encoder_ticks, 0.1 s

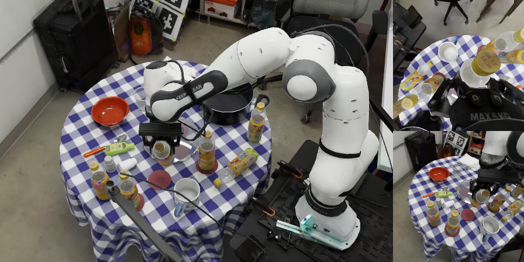R joints -7 20 25 -115 10 126 64, 527 216 194, -20 24 -95, 79 61 -1, 59. Camera -29 715 1276, 38 -48 -79, -78 -63 0
1970,2270,2328,735,2158,3482,2778,59

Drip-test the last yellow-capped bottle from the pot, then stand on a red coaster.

1905,2431,2354,893,2283,3338,2671,19
